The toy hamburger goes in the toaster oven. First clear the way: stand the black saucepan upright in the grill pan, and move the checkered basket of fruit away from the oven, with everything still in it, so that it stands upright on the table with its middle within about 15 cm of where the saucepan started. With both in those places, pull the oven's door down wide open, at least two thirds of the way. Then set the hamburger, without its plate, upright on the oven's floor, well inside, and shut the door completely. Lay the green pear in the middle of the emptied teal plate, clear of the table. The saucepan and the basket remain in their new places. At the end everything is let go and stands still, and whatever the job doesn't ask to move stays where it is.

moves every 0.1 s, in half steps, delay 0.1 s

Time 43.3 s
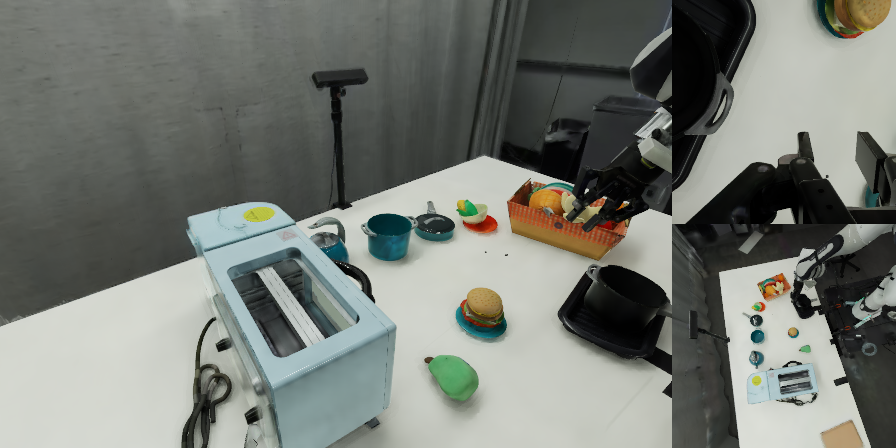C531 R617599406450587501416452526035e652462319

R439488480501484513500
R436488482501484513500
R432488482501482513500
R417486483502480516500
R435488492501486513500
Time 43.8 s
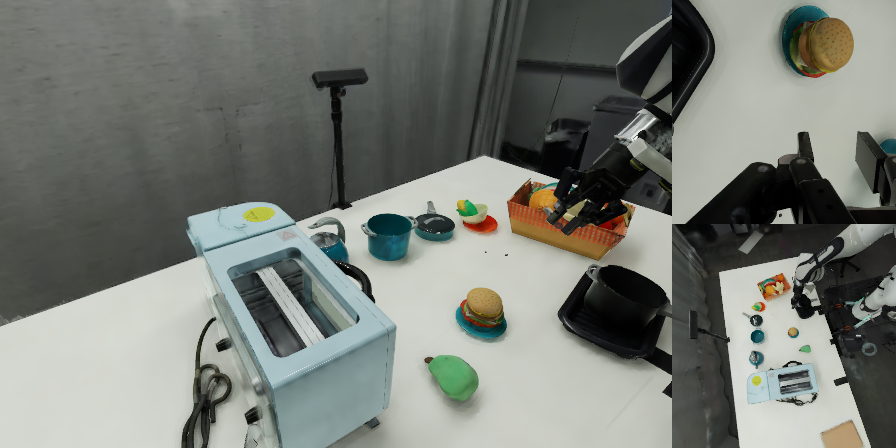C531 R604597401444583495418445515035e651462318

R429488494501486513500
R425490494501484513500
R411490491501480515500
R430496498501486513500
R425500499501486513500
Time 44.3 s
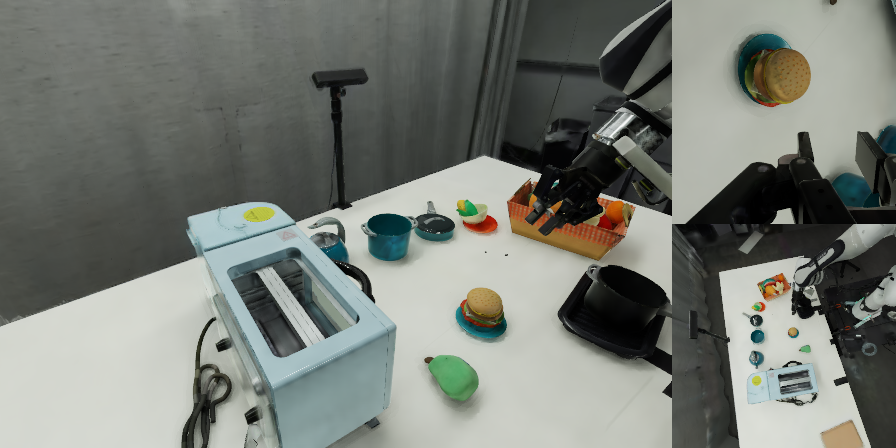C531 R590593396439578488421439504035e649462318

R421502499501484515500
R410500495501482515500
R428504502499486513500
R422502502499486513500
R418500500499486514500
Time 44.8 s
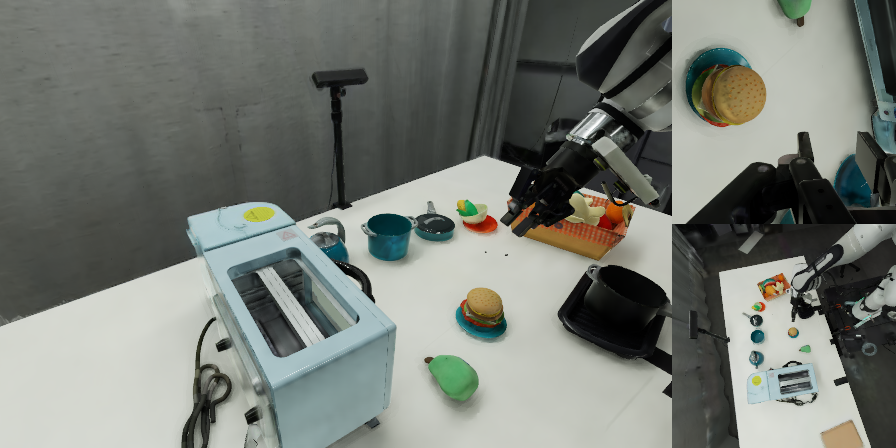C531 R577591392435574482425434494035e646463320

R407498496499484514500
R426500501499488513500
R423500500499488513500
R420498497499486514500
R409496492499484514500
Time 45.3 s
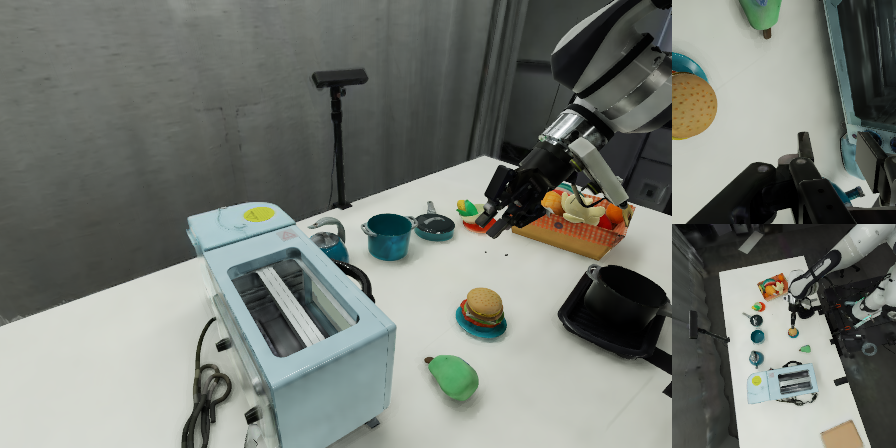C531 R564589388433570475431429486035e644465322

R425500499499488513500
R422498497499488513500
R418496496499488514500
R409494492499486514500
R425498499498490512500
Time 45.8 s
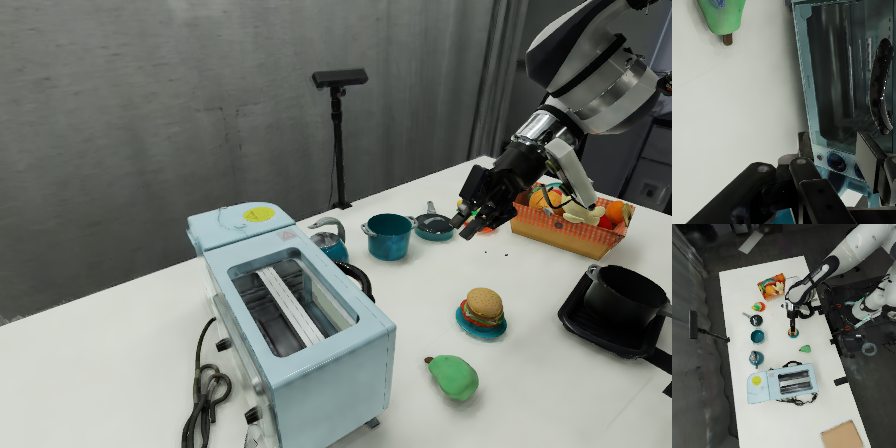C531 R550587384432566468437425479035e641468324

R422498495498488512500
R425496494498488512500
R425496494498488512500
R429498496498490510500
R449502504499492508500
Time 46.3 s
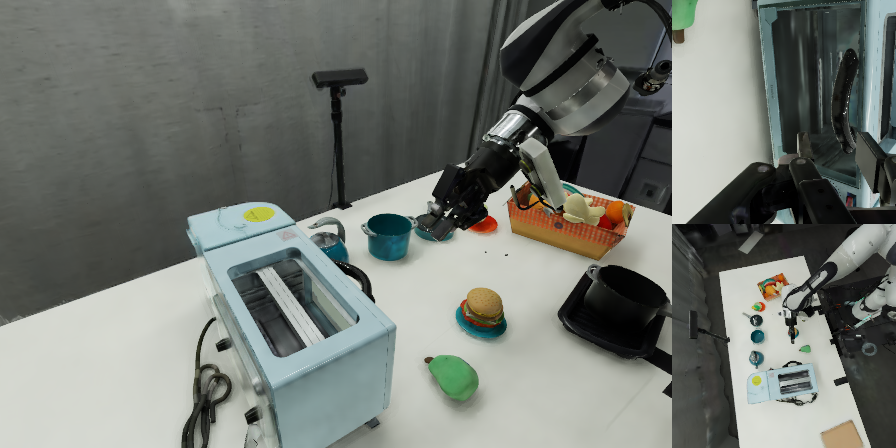C531 R537584379431562462444421473035e637470327

R457504505498494506500
R463504507498496506500
R466506506498496506500
R468506505499496504500
R470508505499496504500
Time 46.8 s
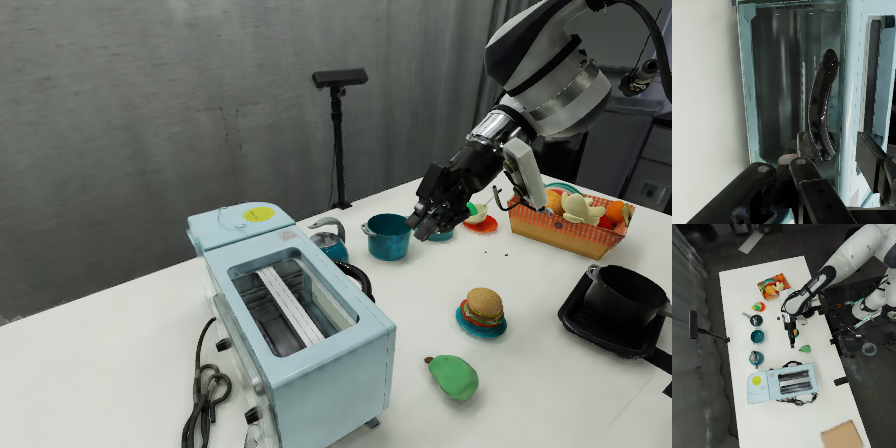C531 R530582377430559460448420471035e635472328

R472508506
R474508507499496504500
R474508507
R479508509
R485510511
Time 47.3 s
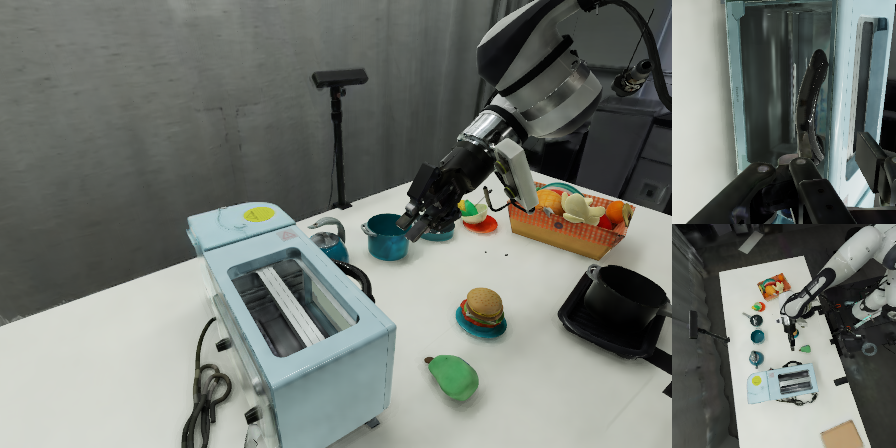C531 R526582376430558458450419470035e634473328

R489510513
R493510512
R493510512
R494510510
R495510507
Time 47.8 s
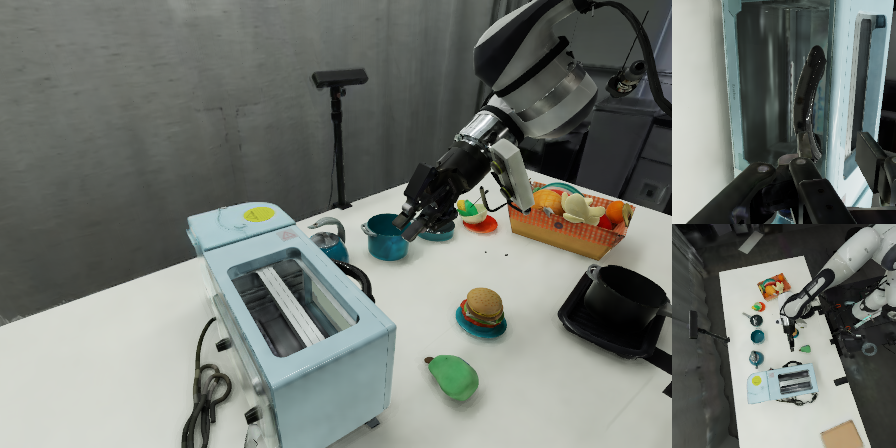C531 R525582376430558458451418470035e633474329

R499506504
hold
hold
R501496498
R501496498
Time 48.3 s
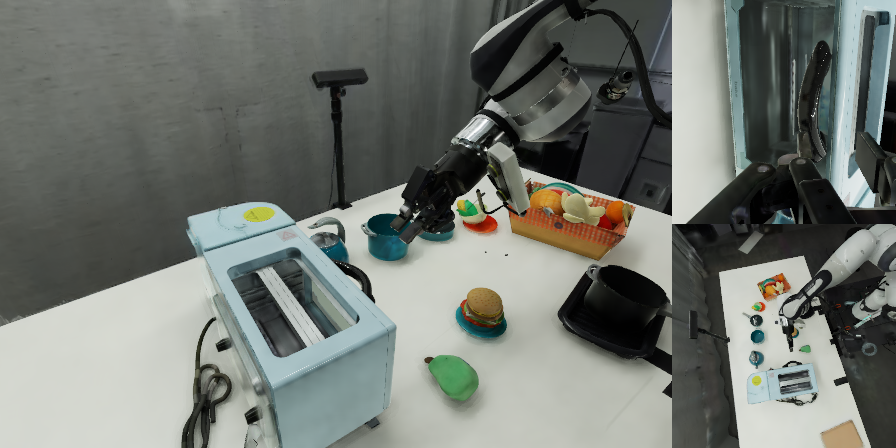C531 R524583377430557457451418470035e633476331

hold
hold
hold
hold
hold
hold
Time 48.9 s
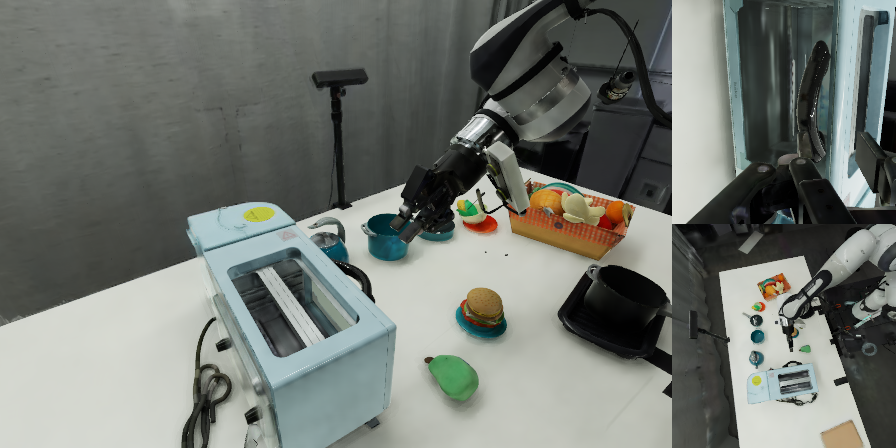C531 R524583377430557457451418470035e633476331

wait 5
R503502497
R503502497
R503502497
R482524491
R462544483
R456546485
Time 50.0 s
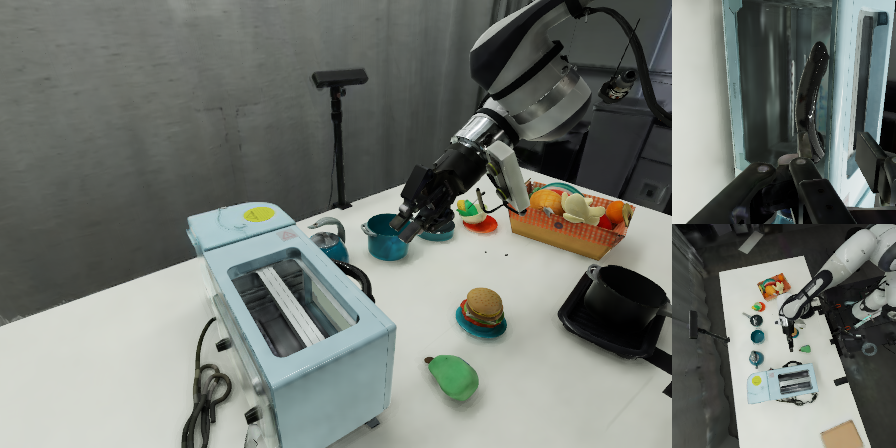C531 R524583376430557457451418470035e632476331

R443562486
R433572491
R441560503
R440554505
R441548507500504504500
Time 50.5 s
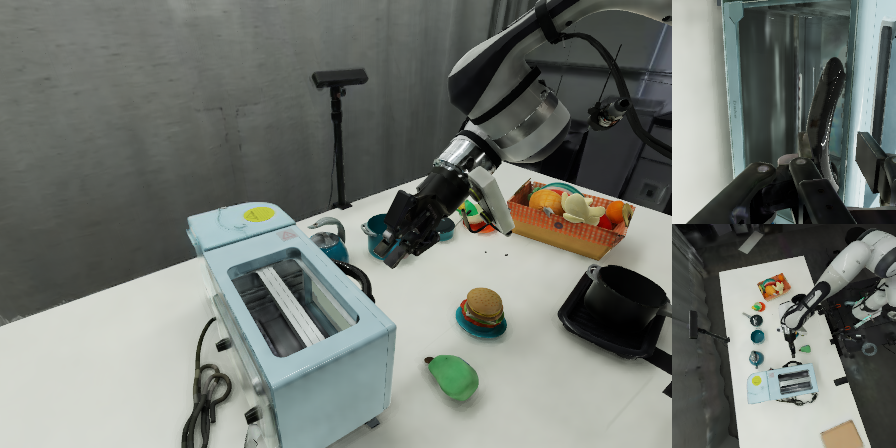C531 R517592370433559456450419469035e628480332

R442544505500504506500
R441544503500504506500
R452536507500506504500
R463526513502506505500
R471516519502506505491
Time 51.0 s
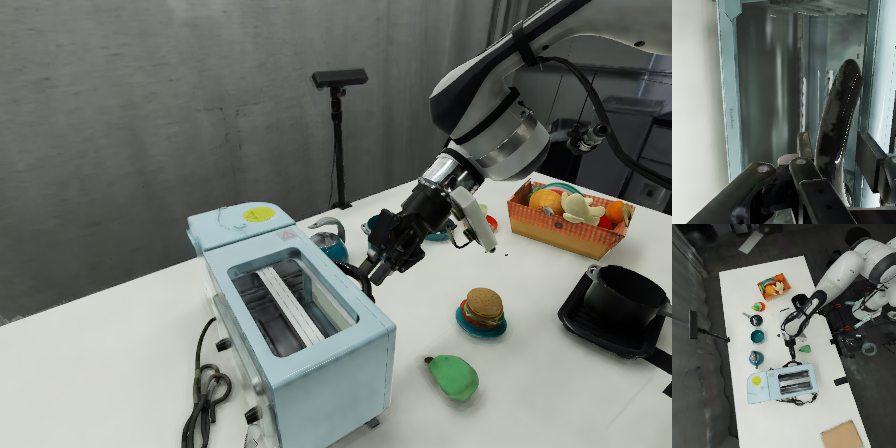C531 R511598367433559455450419469035e624485334

R477510521502506507491
R479508522500506506494
R479510520500506504500
R483510517500506504500
R487510512500504504500
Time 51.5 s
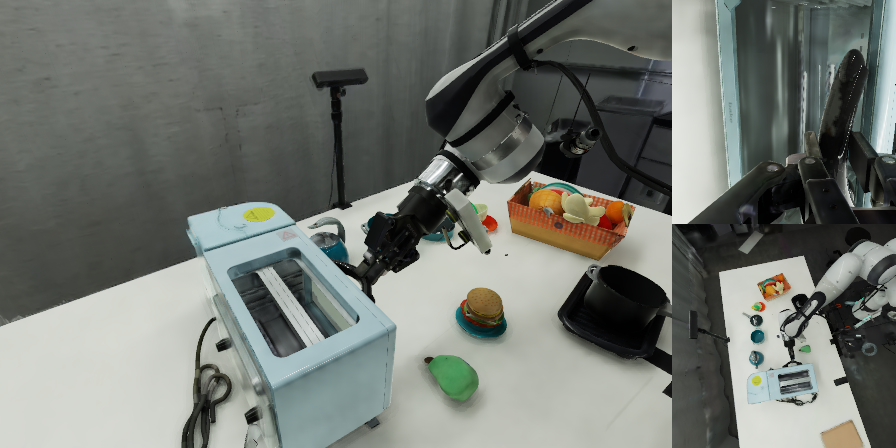C531 R509598368432559456450419469026e623486335

R492506505
R497504503
hold
hold
R525508514499500504500
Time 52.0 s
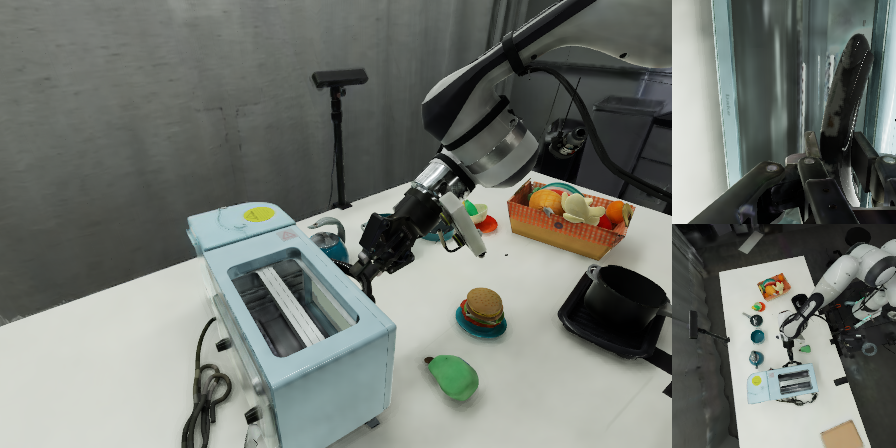C531 R507599369431558457451418470027e623489336

R546514526
R565526536495500507500
R578536541495498507500
R580546538493498508500
R576552532493496508500
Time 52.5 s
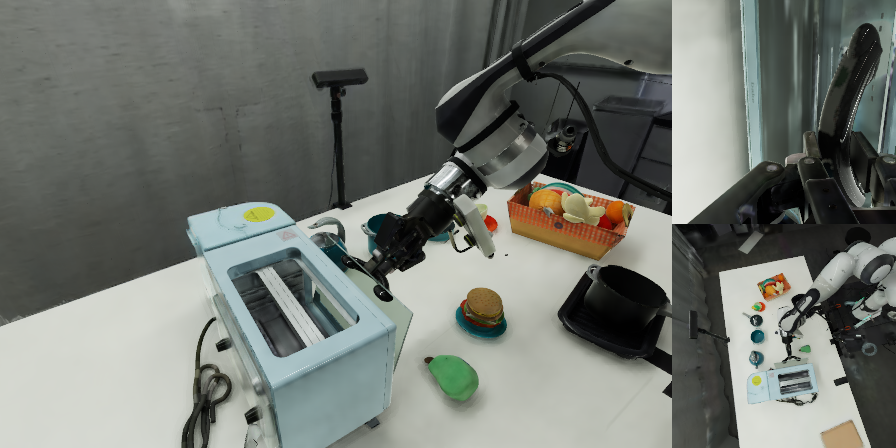C531 R515603376428556458453417471027e626491339

R563554525493496508500
R550550520492494510500
R532534510493494508500
R523528507493494506500
R517524505494492504500
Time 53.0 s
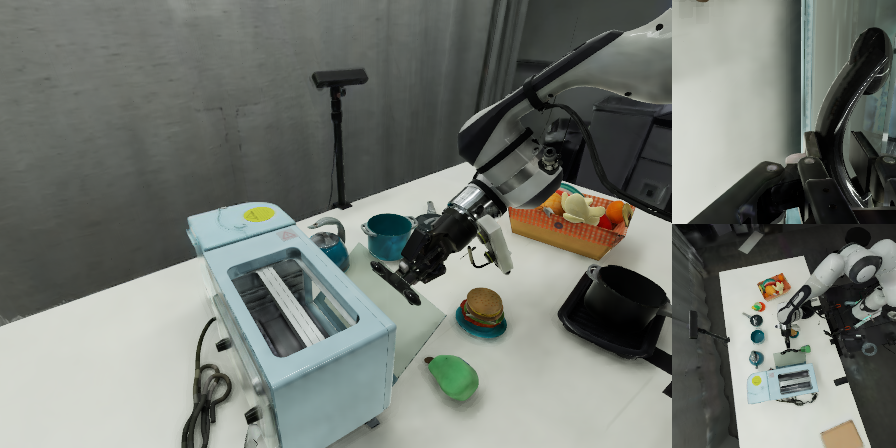C531 R526615382425551458456414474027e632498344

R514522501496492505500
R514518501496492505500
R513512499497492503500
R512508496495492502500
R511504494495492502500
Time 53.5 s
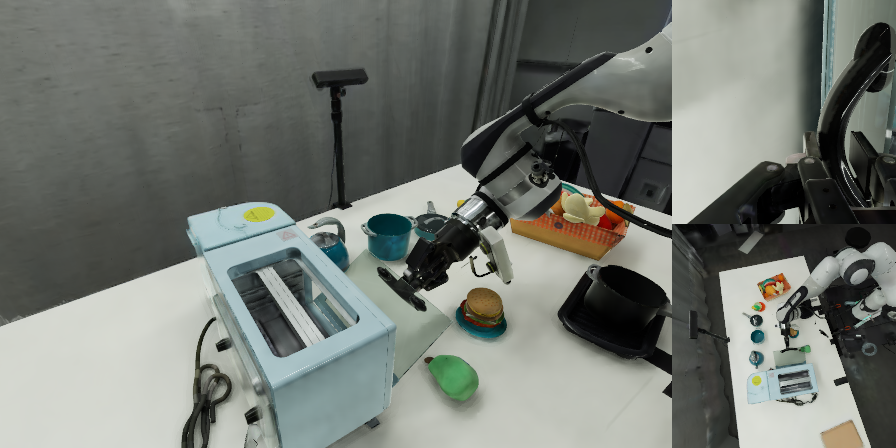C531 R529621384424549457457413475027e632504347

R511504494497492503500
R511504494497492503500
R511506494497490503500
R509502493496490500500
R508498490496490500500
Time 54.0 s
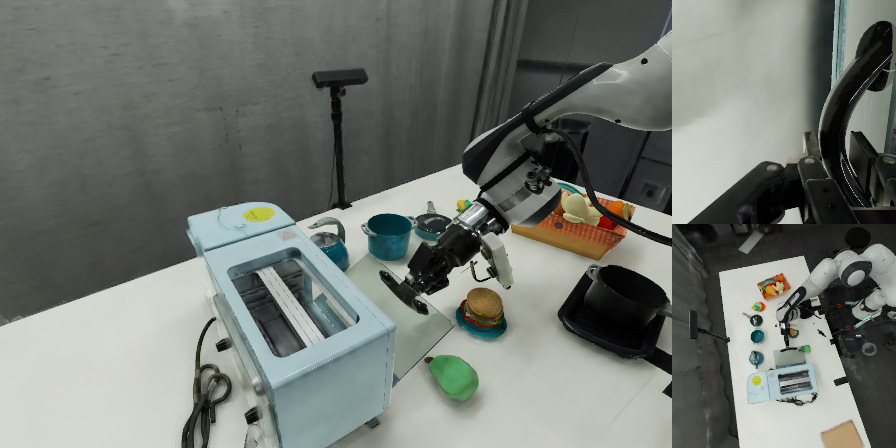C531 R530624385423548457459412476027e633507348

R506492490497492501500
R506490490498492499500
R506488490498492499500
R506488490498492499500
R506490490496492499500
R505490491496494499500
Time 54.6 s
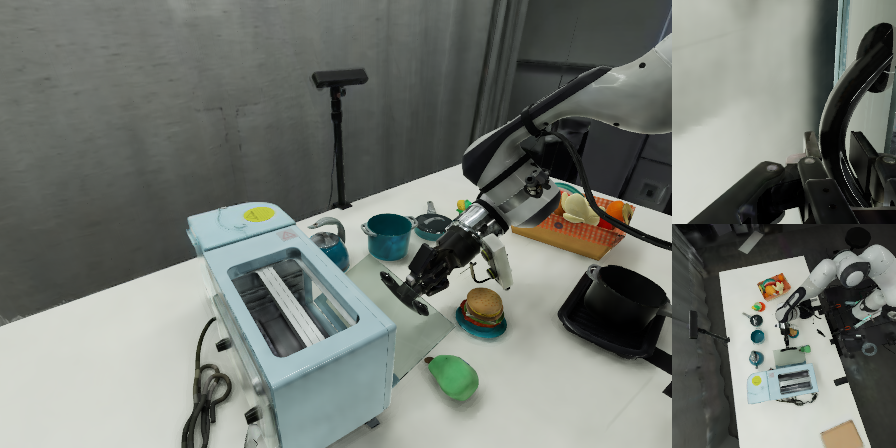C531 R530624385424547456460412475027e633508348

R503492493
R501494496
R501496498
hold
hold
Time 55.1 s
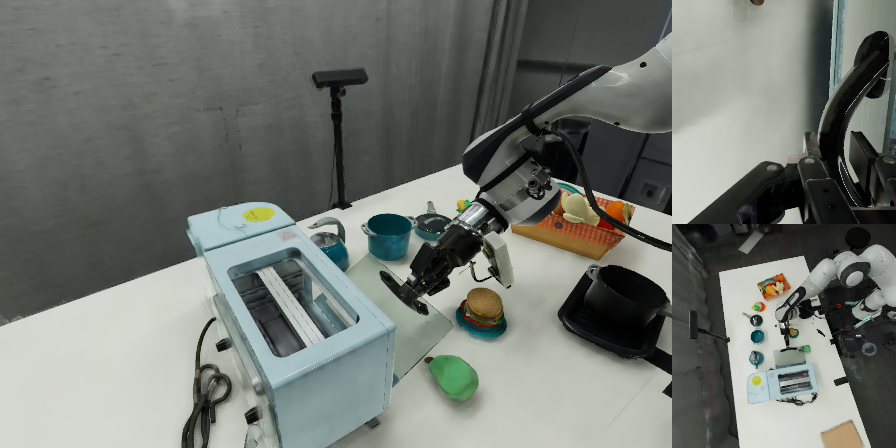C531 R531623384425547453460412476027e633508348

hold
hold
R525488514
R549478528
R547478529
R547468529493504495507
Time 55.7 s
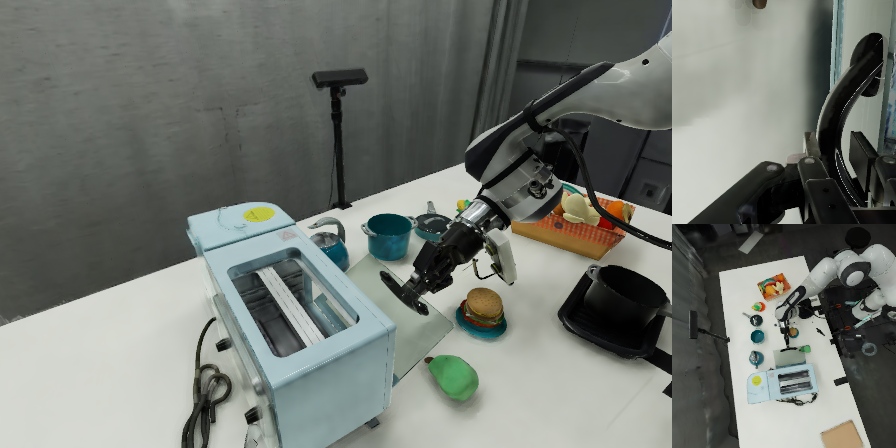C531 R533622385426547453460412475026e634507348

R543462523485508490506
R539466515473512481514
R537470510465514475509
R534480507462516472516
R530488505459518469508
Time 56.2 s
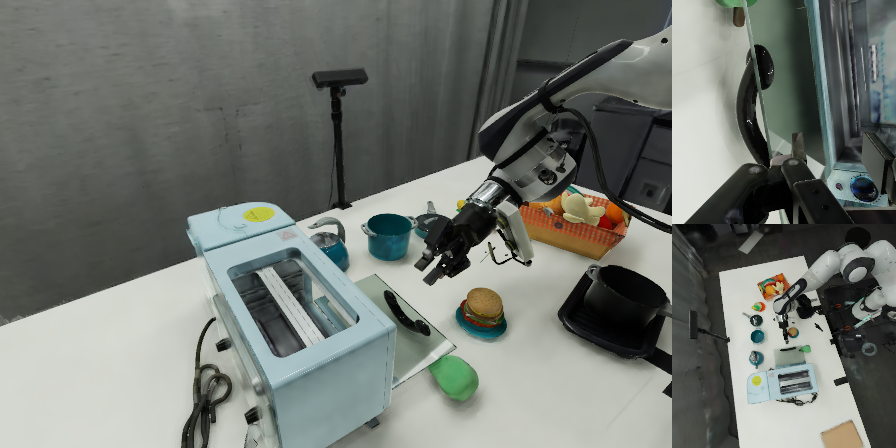C531 R540614389427547450451413490043e636502347

R526498506459518469516
R520502504459518469509
R517506505459518469516
R517506507459518469508
R520508508457518468516
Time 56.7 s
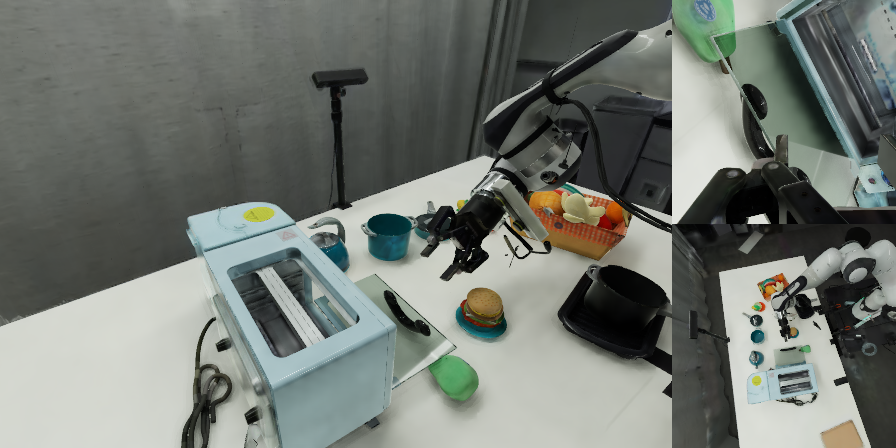C531 R544611389431546444436426519065e636501347

R524510509457518468509
R532512510456518470517
R540516513458518471510
R554520515458518471510
R564524517456518470500
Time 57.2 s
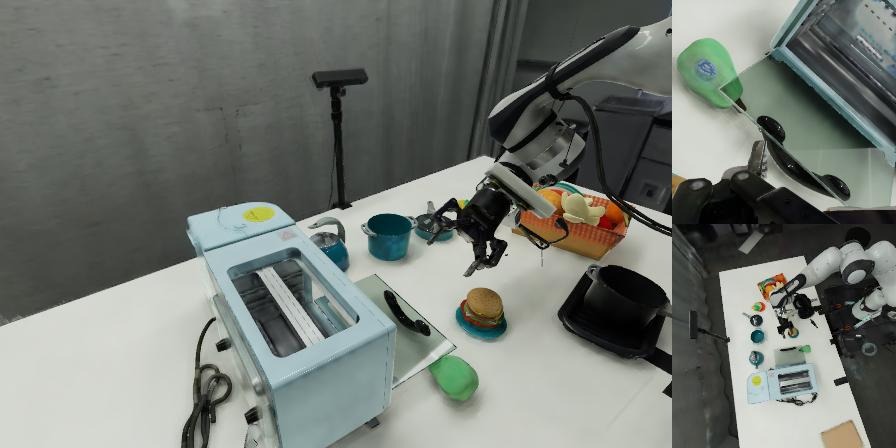C531 R550608389434543439426449544088e636502347

R577526517457518473500
R583528517460518476500
R571528517469516481500
R563528516472514485500
R552528514475512486500
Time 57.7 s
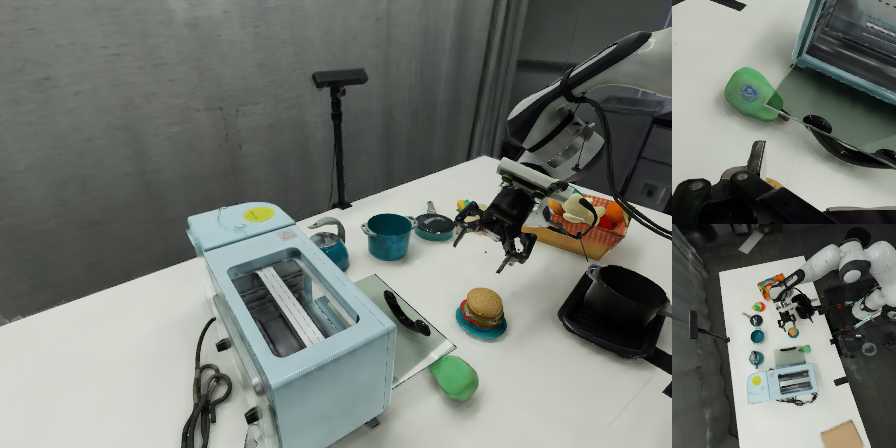C531 R563609390436540435424473559089e639504348

R544528513478510489500
R536528512482510491500
R531528510485508494500
R524528509489506496500
R520526508489506496500
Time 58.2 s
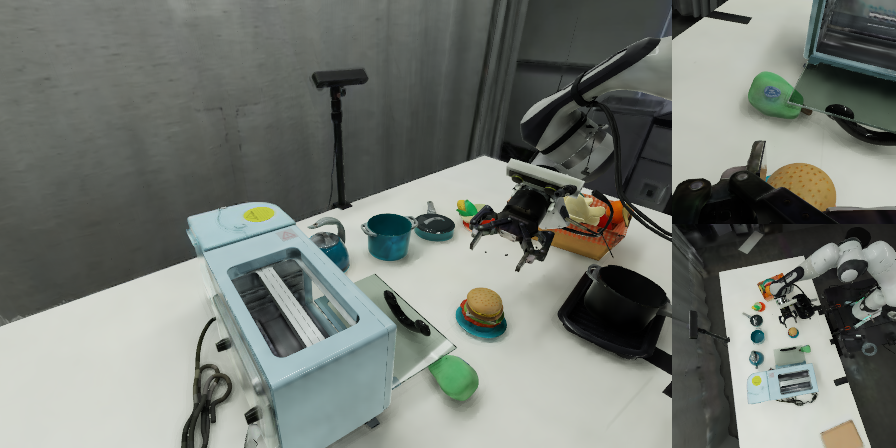C531 R573610391435537433426489566089e642506350

R518526509487508495500
R518528509487508495500
R520528510485508494500
R516528508489508496500
R512526509492506499500
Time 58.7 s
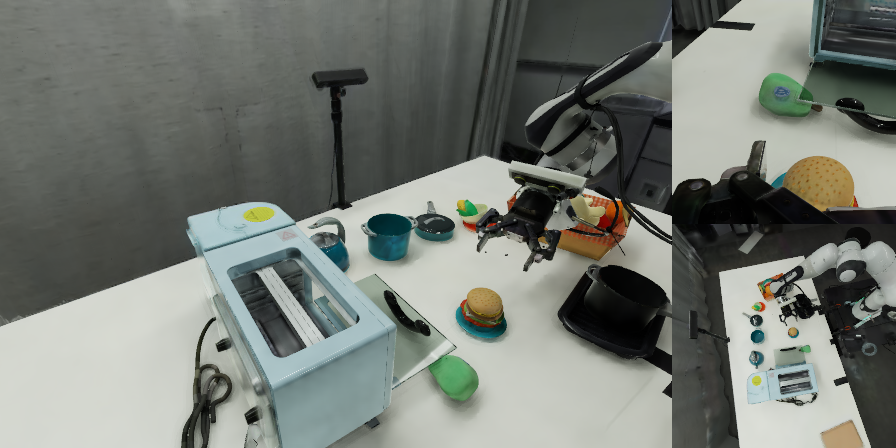C531 R576610392436536432427498569089e643507350

R505524508496504500500
R501522509
R501522509
R500524506
R500522506
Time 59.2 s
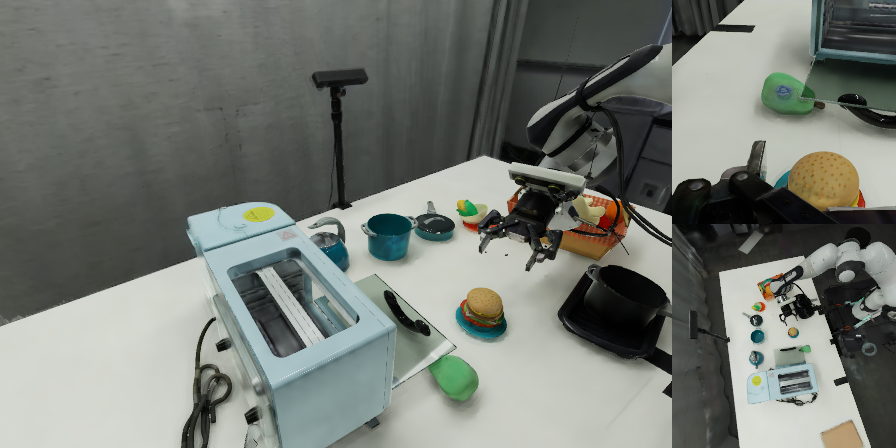C531 R577611392435535432428501569089e644509351

R500516504
R498508506
R497500503
R497496503
R498494499
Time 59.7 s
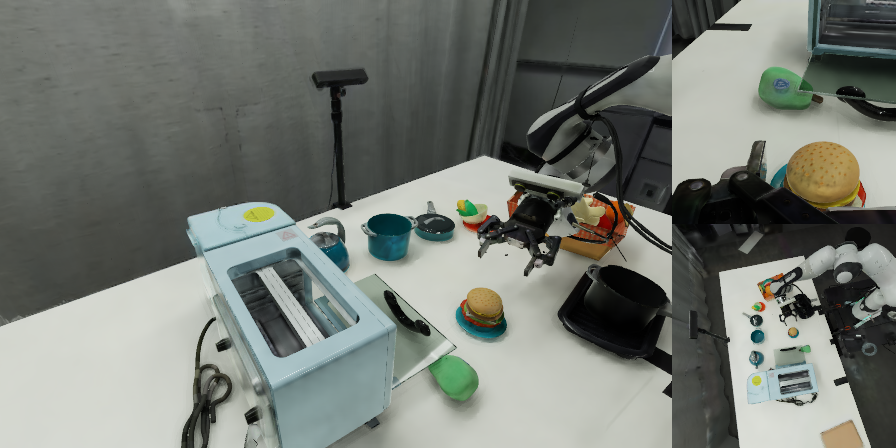C531 R577614393434534433429501570089e645512352

hold
hold
hold
hold
hold
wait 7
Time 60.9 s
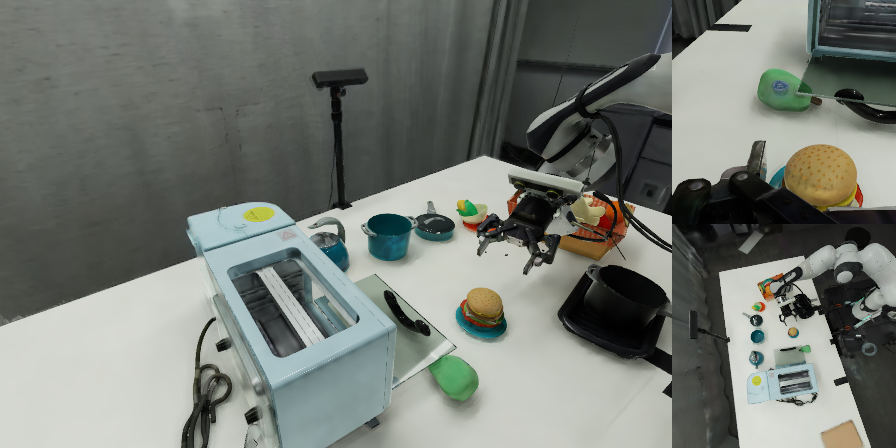C531 R577613393434534432429501570089e645512352

hold
R501504503
R501504503
R501504503
hold
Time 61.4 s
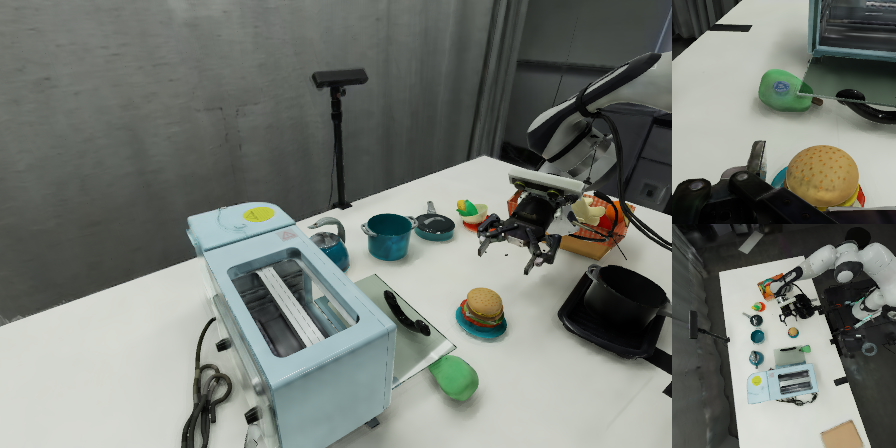C531 R577613393434534433429501570089e644511351

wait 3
R487528490
R475554482
R477552482
R471560480
R469562481
R469564481
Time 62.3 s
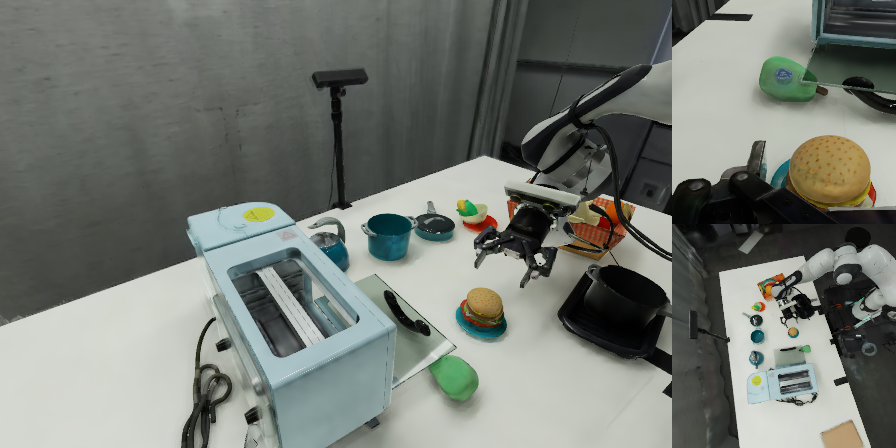C531 R575620389435535432428501570089e643513352

R464566482
R463562484
R463560485499504504500
R470542495498504506500
R475524503498504506500
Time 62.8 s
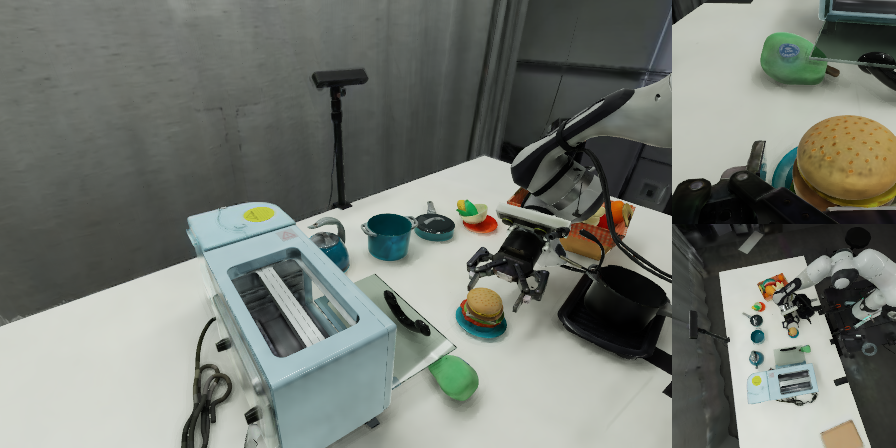C531 R572631384436536432427502569089e641518352

R480510512498504506500
R481504516500506506500
R481504516500506506460
R482504514498506506460
R484504513499504504460
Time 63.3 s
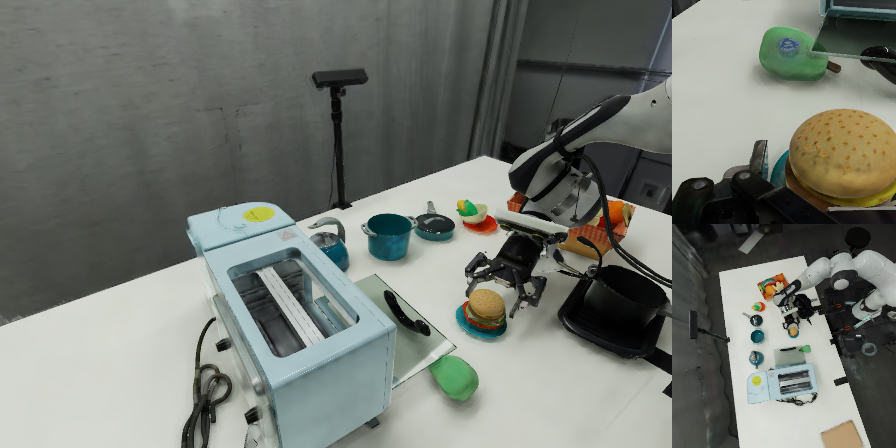C531 R571632384436536432428501569082e640520352

R488506508499502504460
R494504504497502501460
R497504501497502501460
R500506500498502499460
R503506499
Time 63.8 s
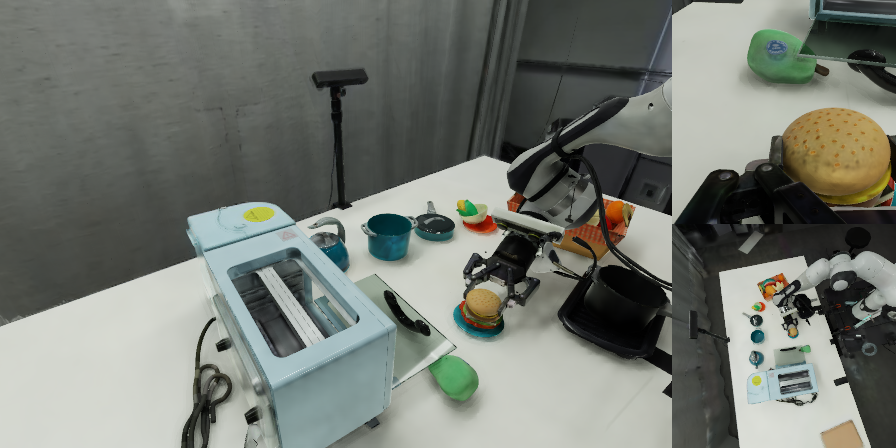C531 R569632385434534433429499570068e640521352

R503506499
R503506499
R503506499
R503482499
R503458499
R503432499
R503406497
R505412493
R510428485
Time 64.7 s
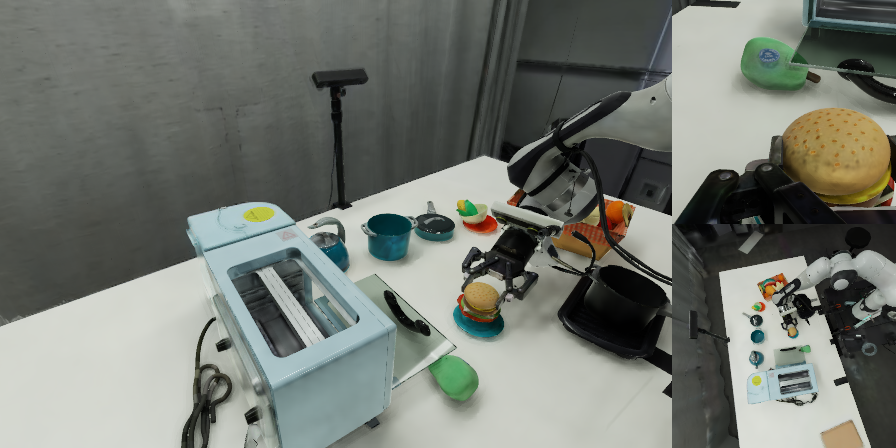C531 R568628387433534434429498571068e640520352

R512448479495498496490
R512464475494498498490
R512472475493498497490
R513472477494500498490
R512474481
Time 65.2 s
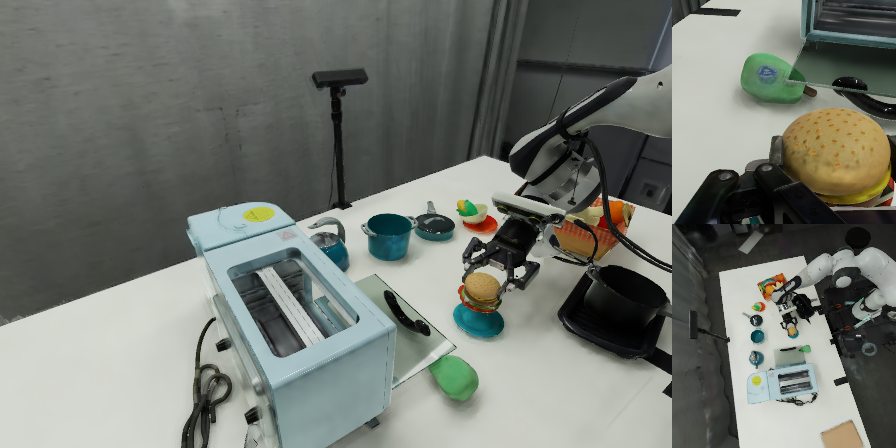C531 R568624387433535434429498570068e640515352

R511478483
R506486485
R502496488
R500504494
R499508497
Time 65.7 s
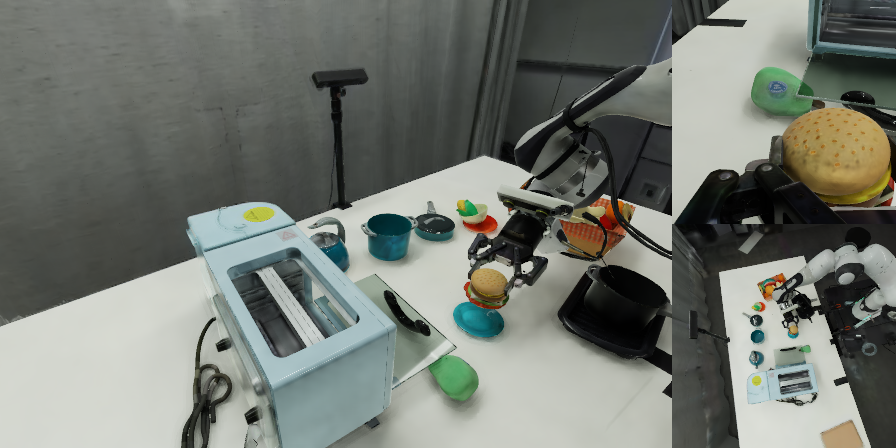C531 R569619385434534433429500570068e641510351

R497510503
R498508506
R497508507
R497508507
R497508507
R497508507
R497508507
R497506507
R498506506
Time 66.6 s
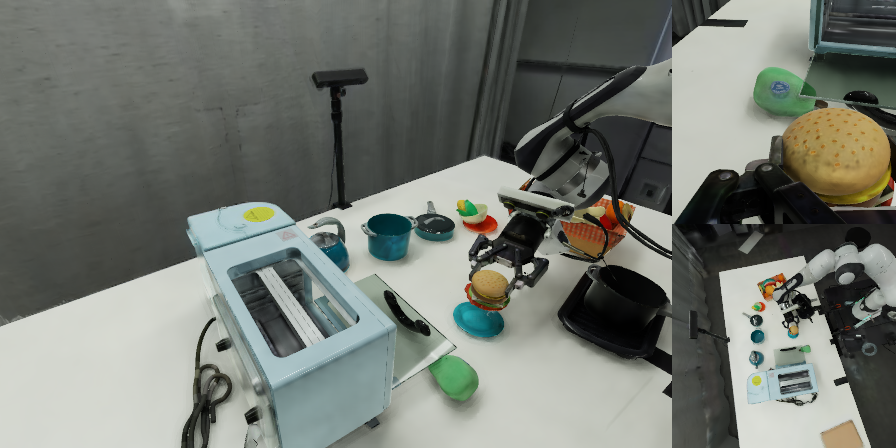C531 R569620385434534433429500571068e641510351

R497506503
R497504501
hold
hold
hold
